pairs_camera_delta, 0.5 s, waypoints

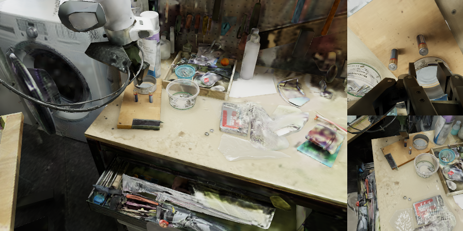R -127 -121 867, 10 61 79, -82 -40 41, 32. Camera 617, 1 -73 -68

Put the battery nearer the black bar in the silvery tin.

position x=-14 y=+6 z=-11 rotation rx=+0.5 ry=+0.9 rz=-0.5 grip=+1
